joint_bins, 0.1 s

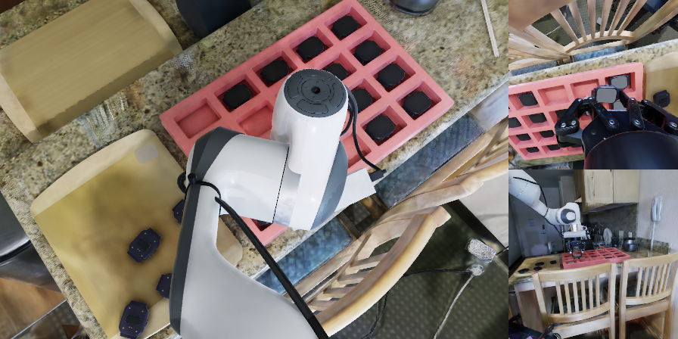R joints 6 6 -17 -115 3 122 -38, 566 -103 78, 1 1 -100, -42 91 1, 61. Camera 308 -38 848, 35 0 -94, 0 -100 0

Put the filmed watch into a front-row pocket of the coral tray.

125 131 128 132 130 127 118 144
